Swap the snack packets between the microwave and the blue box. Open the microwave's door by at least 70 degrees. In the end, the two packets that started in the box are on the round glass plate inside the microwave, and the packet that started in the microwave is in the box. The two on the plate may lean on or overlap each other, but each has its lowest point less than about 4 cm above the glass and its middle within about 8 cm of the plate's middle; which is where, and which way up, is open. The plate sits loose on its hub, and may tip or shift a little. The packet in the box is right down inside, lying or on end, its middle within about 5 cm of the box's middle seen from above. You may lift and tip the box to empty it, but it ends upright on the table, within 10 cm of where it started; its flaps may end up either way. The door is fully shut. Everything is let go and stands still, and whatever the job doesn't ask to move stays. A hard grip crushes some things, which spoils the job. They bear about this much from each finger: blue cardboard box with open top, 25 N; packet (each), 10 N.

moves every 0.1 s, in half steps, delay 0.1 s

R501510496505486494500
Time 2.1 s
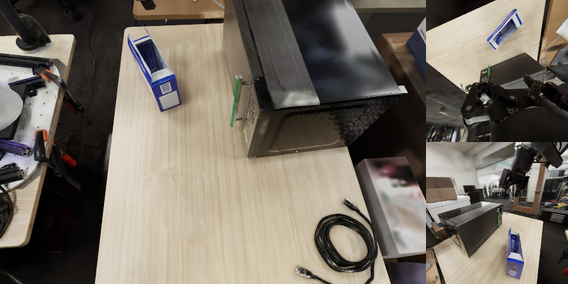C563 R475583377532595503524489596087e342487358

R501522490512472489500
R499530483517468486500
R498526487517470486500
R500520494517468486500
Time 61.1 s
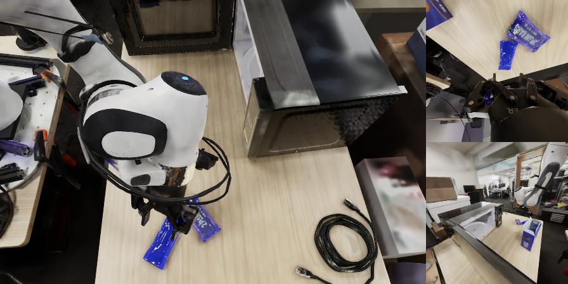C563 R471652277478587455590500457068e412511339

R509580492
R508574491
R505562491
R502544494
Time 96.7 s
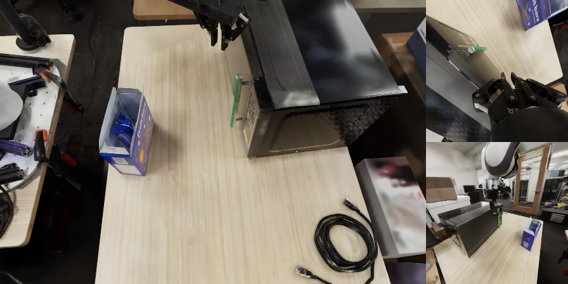C563 R503615377500600501413500549028e398498354

R472518434511492496507
R483508462507494498500
R480502468508494497500
R475506458508492497500
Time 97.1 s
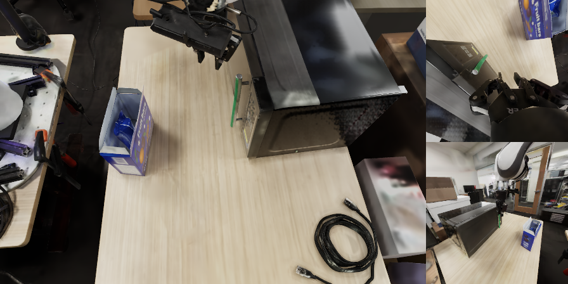C563 R499618366502600506411499545039e393495352

R469512429510492495500
R481508455507496495500
R482504469508494497500
R477506456508492497500
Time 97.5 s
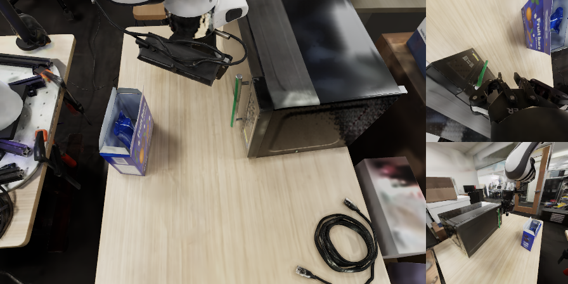C563 R494620356504599512408499540039e389493350

R469512429510492495500
R481508455507496495500
R482508469507494498500
R478510458508492497500
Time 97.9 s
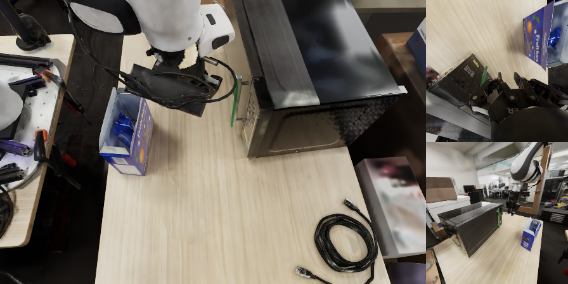C563 R489622346506598518406499535039e387493348

R469518432511492496500
R479512453507494495500
R485516471507494498500
R481524463508492497500
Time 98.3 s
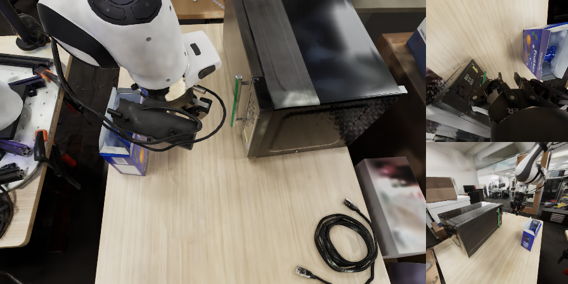C563 R484625335507597523405499530039e387493345

R472534437511492496500
R484522454507496498500
R489520472507494498500
R485526469508490497500
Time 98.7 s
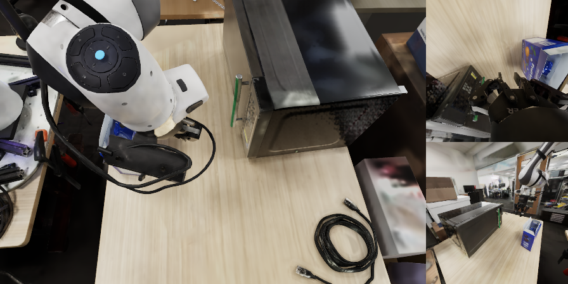C563 R480630326507595529403499525039e389495339

R474544444511492496500
R484530457507496498500
R492524472507494498500e517514483
R486528470507492498500e518516482
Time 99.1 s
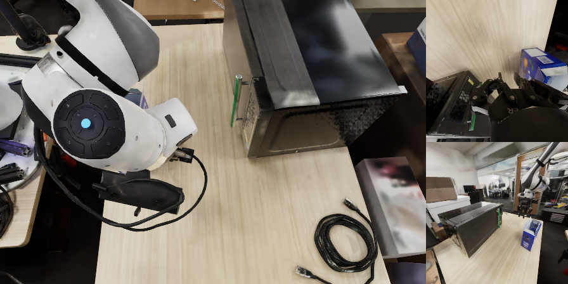C563 R476637317506594535402499520039e391498332

R476544448510492498500
R485534459507494498500
R485526471507494498500
R478530473507492498500
